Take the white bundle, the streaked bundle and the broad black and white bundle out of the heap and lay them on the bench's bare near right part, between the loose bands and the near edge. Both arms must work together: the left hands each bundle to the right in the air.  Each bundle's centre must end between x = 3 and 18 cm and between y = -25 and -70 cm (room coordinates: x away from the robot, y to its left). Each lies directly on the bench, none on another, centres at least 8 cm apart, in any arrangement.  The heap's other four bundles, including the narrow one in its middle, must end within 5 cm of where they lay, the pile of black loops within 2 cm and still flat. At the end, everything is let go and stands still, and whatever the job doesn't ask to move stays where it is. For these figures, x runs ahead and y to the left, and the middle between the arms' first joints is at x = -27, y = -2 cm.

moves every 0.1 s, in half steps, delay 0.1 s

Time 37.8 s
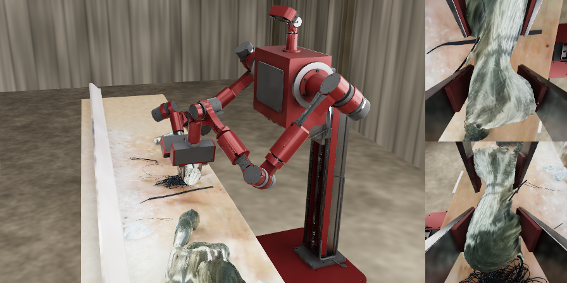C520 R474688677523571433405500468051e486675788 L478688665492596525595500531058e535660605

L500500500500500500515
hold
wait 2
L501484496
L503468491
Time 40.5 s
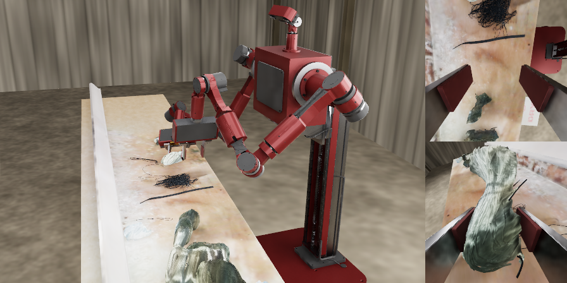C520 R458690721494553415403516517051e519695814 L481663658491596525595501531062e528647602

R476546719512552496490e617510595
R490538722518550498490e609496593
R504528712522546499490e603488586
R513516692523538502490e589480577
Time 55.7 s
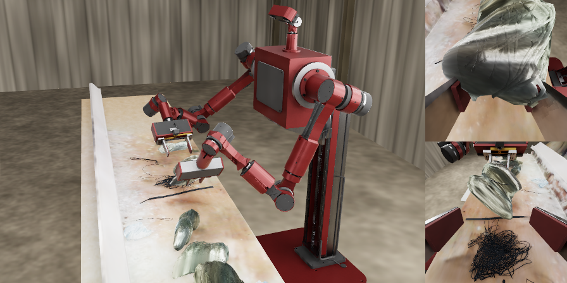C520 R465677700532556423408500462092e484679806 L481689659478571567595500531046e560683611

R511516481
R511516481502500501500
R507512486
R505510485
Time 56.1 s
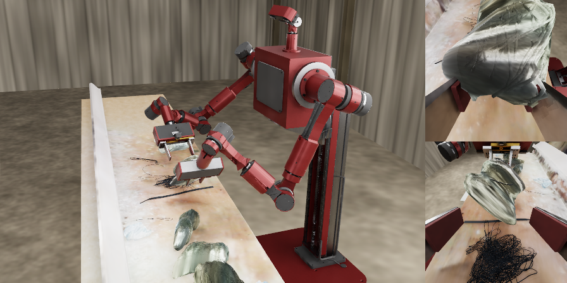C520 R467679696532556423408500462092e486680804 L481689659478571567595500531046e560683611

R508512484
R508512484
R507512486
R505510487
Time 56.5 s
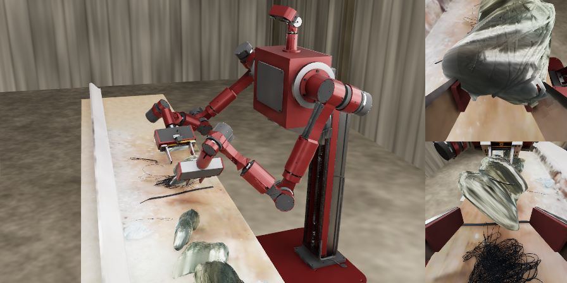C520 R469682693532556423408500462092e487680802 L481689659478571567595500531046e560683611

R504508489
R503506491
R503506491
R505506491
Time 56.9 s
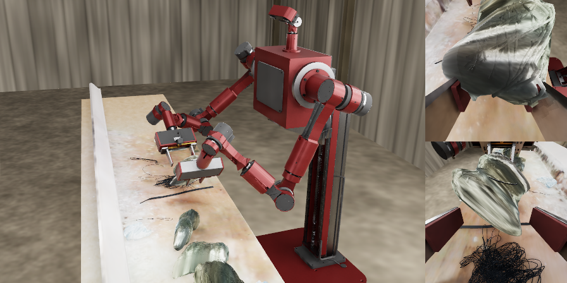C520 R470683691532556423408500462092e488681801 L481689659478571567595500531046e560683611

R505506493
R503506492
R502506494
R502504494
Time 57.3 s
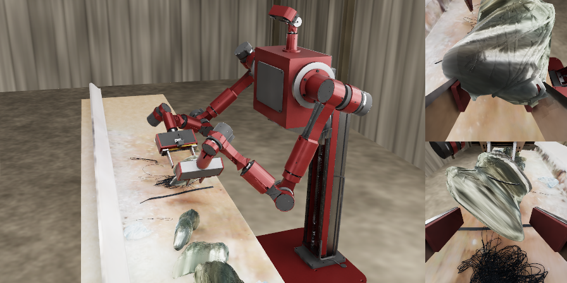C520 R470685689532556423408500462092e489681800 L481689659478571567595500531046e560683611

R502504494
R502504494
R502504494
R502504494
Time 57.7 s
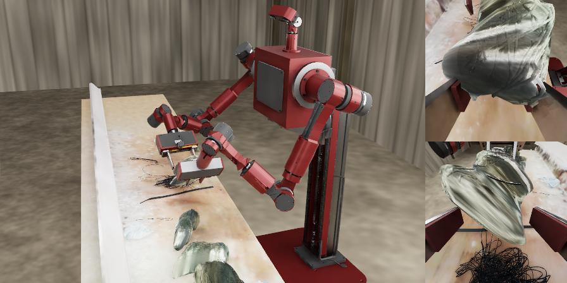C520 R471686688532556423408500462092e489681799 L481689659478571567595500531046e560683611

R501504496
R501504496
R502502494
R504502495
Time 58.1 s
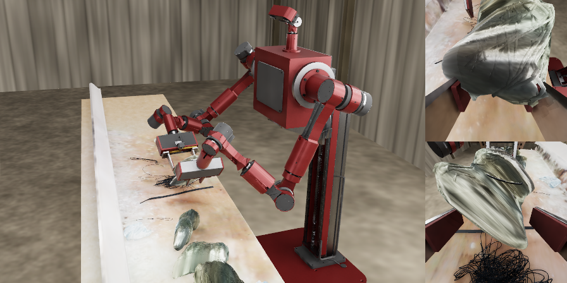C520 R471686687532556423408500462092e490681799 L481689659478571567595500531046e560683611

R504504495
R502504494
R501502496
R500502500500500500460
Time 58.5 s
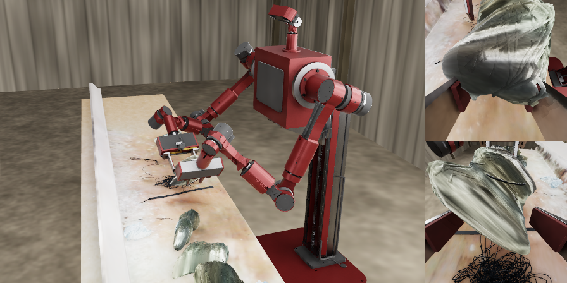C520 R472687686532556423408500462092e490682798 L481689659478571567595500531046e560683611

R500500500500500500460
R500500500499500502460
R500500500500500500460
R500500500500500500460
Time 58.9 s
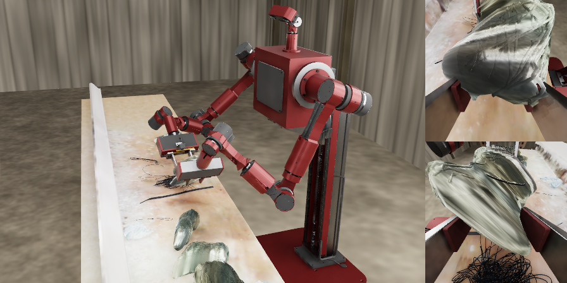C520 R472687686532556423408500462062e490682798 L481689659478571567595500531046e560683611

R500500500500500500460
hold
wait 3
L500500500500500500526
L500500500500500500526
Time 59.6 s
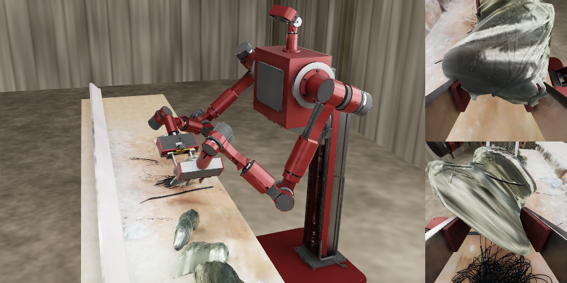C520 R472687686532556423408500462062e490682798 L481689659478571567595500531050e560683611

L500500500500500500516
hold
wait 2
L504488489
L506476477
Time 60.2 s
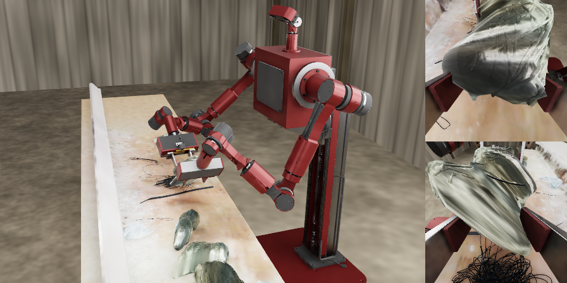C520 R472687686532556423408500462062e490682798 L481688659478570567595500531071e560683611

L512458460
L518442445
L517438440
L517438440
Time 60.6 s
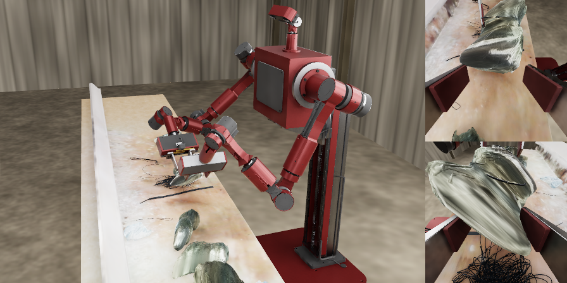C520 R472687686532556423408500462062e490682798 L484678650478570568595500531071e557679605

L514454456
L509468469
L504484484
L499496496
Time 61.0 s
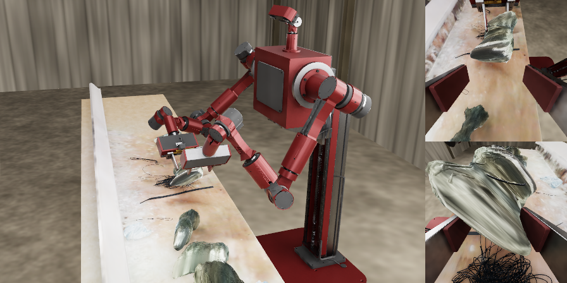C520 R472687686532556423408500462062e490682798 L486670642478570568595500531071e555675599

hold
hold
R502500501498502499490e508506503
R506500506494506498490e524518509
R514500516489512494490e549532518
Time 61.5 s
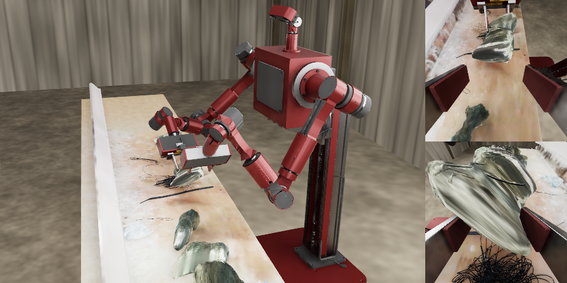C520 R472688686531555423407500463062e493683799 L486669641478570568595500531071e555675598

R512496526486518491490e572544524
R511498540483526489490e595550530
R505502557483534488490e617552540
R497510580486538486490e630546545
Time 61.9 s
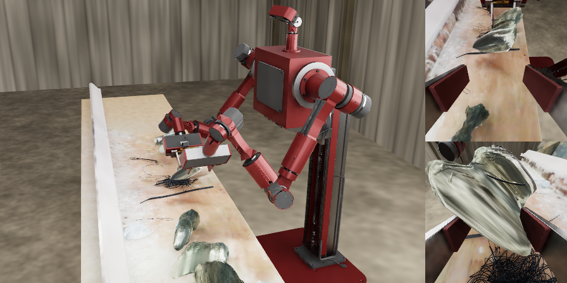C520 R475687693522544413403503478062e509692804 L486669641478570568595500531071e555675598

R489516602487544489490e645538552
R486526627493550489490e655526558
R486532646501552492490e655510558
R488536662506554494490e655496560
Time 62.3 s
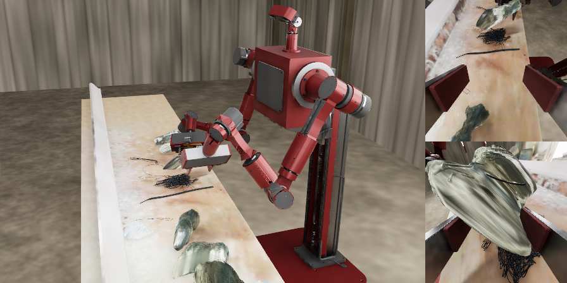C520 R472690716493537407401510511062e539698815 L486669641478570568595500531071e555675598

R498538671512552496490e649482558
R508536671518546498490e638470554
R516528661522540499490e620464550
R520518650523536502490e605460544
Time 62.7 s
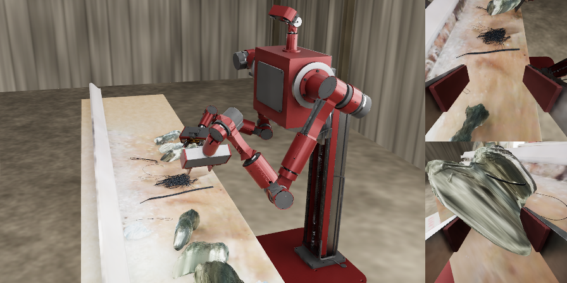C520 R471697752462545420412509547062e569695827 L486669641478570568595500531071e555675598

R520512622521528501490e583462534
R519508588515518499490e559470526
R514502550509510499490e533482514
R505502521e515492505
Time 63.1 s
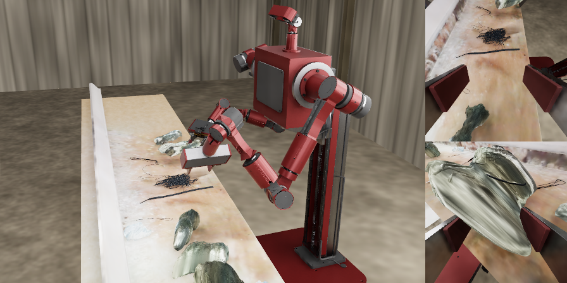C520 R475699775448555435422501563062e585688833 L486669641478570568595500531071e555675598

R500500506
hold
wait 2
R499506502
R499510502
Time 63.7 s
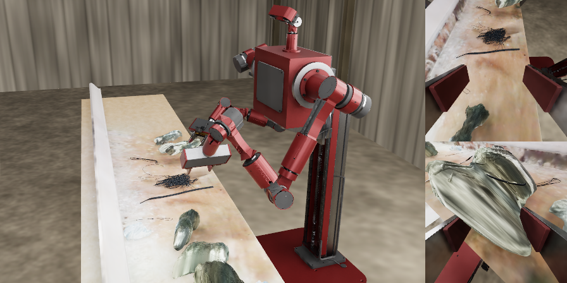C520 R475699776447555436423501564062e586687834 L486669641478570568595500531071e555675598

R502516501
R501522503
R499524502
R499524502
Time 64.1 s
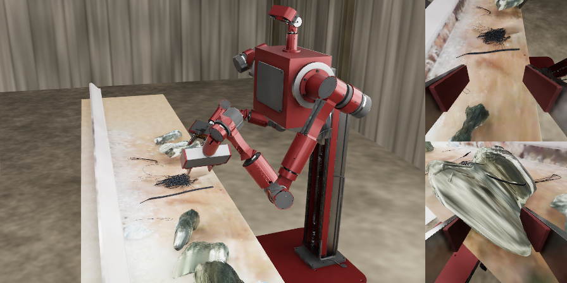C520 R474703777447556436423500564062e588686834 L486669641478570568595500531071e555675598

R502524501501500503490
R502524501
R500518500
R499512502
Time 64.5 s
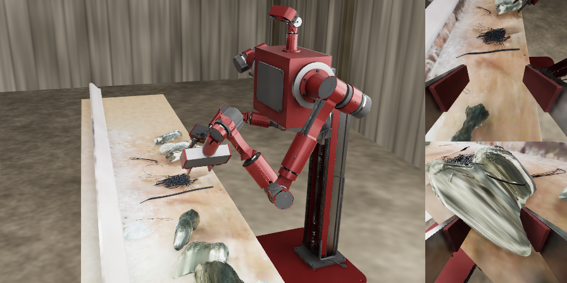C520 R474708777446555437423499564062e590685833 L486669641478570568595500531071e555675598

R499506502500500500531
R500500500500500500531
R500500500500500500519
hold
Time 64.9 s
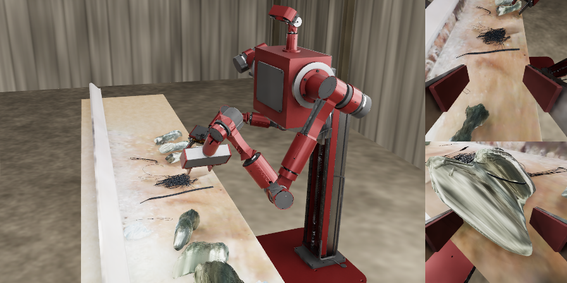C520 R474709777446555436423499564093e591685833 L486669641478570568595500531071e555675598

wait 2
R507490509
R515480518
R527466531
R537454543
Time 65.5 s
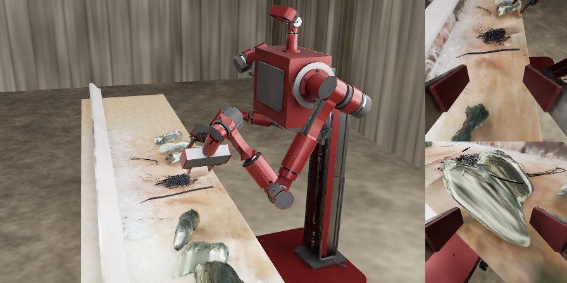C520 R477706779446555436423500564093e593683835 L486669641478570568595500531071e555675598

R534446540
R529440536
R521452525
R512466513
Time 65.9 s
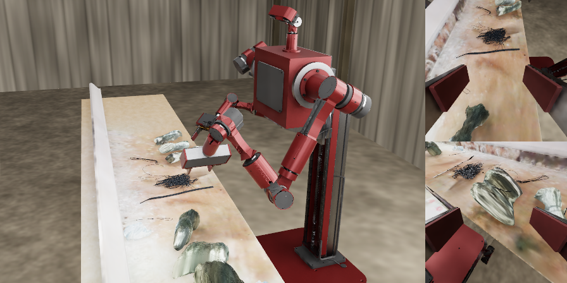C520 R484695788446555436423500564093e598678843 L486669641478570568595500531071e555675598

R504484506
R501496503
hold
hold
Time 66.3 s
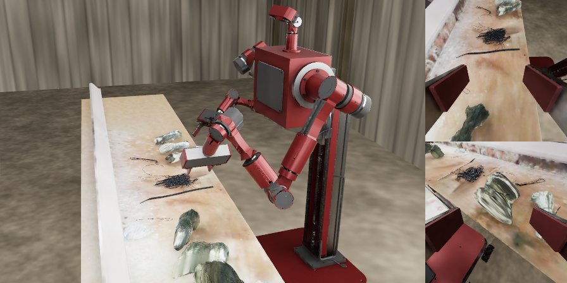C520 R485691789446555436423499564093e598677846 L486669641478570568595500531071e555675598

hold
hold
hold
hold
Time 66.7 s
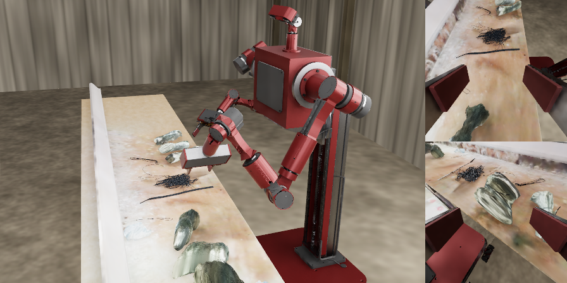C520 R485691789446555436423499564093e598677846 L486669641478570568595500531071e555675598

hold
hold
hold
hold
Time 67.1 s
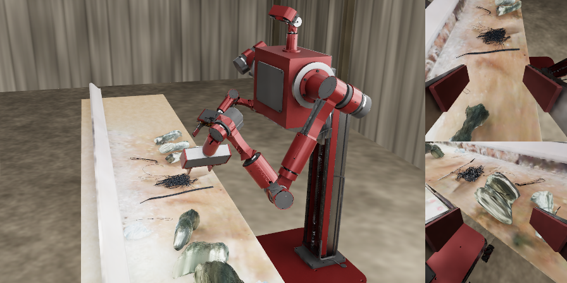C520 R485691789446555436423499564093e598677846 L486669641478570568595500531071e555675598

hold
hold
hold
hold
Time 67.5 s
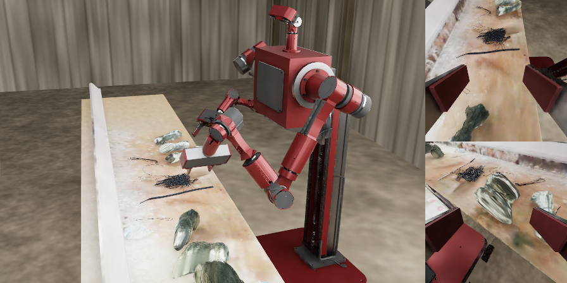C520 R485691789446555436423499564093e598677846 L486669641478570568595500531071e555675598

done
